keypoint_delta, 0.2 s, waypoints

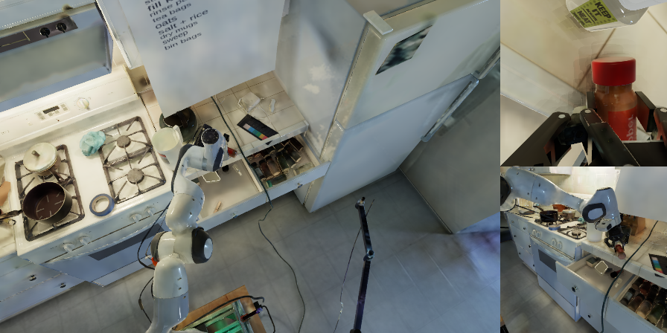R -139 1403 823, 7 93 37, 44 -36 83, 43. Camera 1436, 0 89 46, 100 0 0

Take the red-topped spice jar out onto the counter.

R495500506521483538486510472
